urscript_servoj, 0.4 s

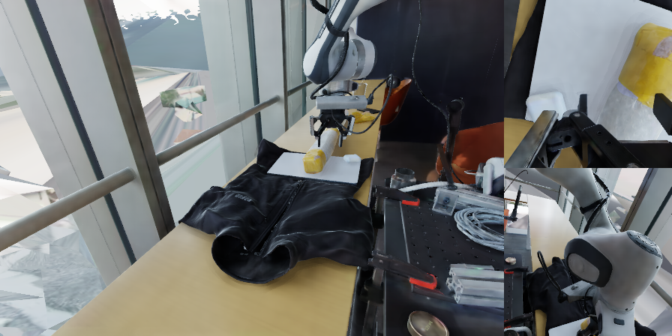R joints 16 34 -43 -119 38 142 18, 528 -260 102, 4 -1 -100, 94 35 3, 66. Camera 357 552 408, 47 -78 -42, -87 -48 -9
servoj([0.2873, 0.5860, -0.7448, -2.0797, 0.6550, 2.4751, 0.3174])
rq_move(64)

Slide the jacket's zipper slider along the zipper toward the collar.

servoj([0.4470, 0.5800, -0.7861, -2.0751, 0.6201, 2.4166, 0.6462])
rq_move(88)
